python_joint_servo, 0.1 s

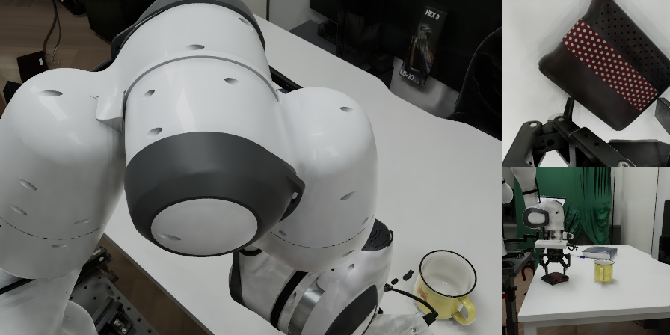R joints -54 27 15 -148 -48 171 -71, 350 -200 17, 0 -2 -100, -98 21 0, 80. Camera -60 -417 938, 48 49 -72, 71 -70 0
arm.servo_j([-0.937, 0.464, 0.256, -2.586, -0.831, 2.986, -1.236])
arm.gripper.move(0.080)

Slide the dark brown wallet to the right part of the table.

arm.servo_j([-1.004, 0.514, 0.273, -2.542, -0.828, 2.976, -1.339])
